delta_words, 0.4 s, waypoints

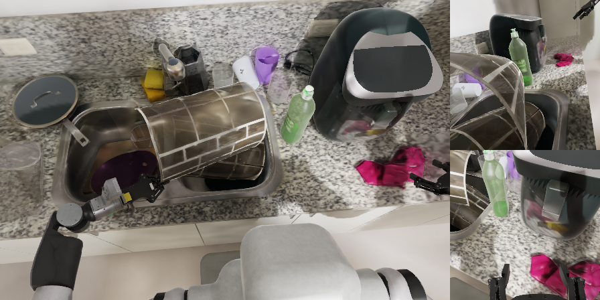R 523 691 276, -37 58 73, 89 -2 46, 70. L -179 817 294, 84 25 48, 45 18 -87, 3. Camera 1123, 0 90 44, 100 0 0

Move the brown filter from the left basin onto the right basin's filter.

L right 5 down 24 away 41 tipnear 24 cw 5 tipright 1 close 3
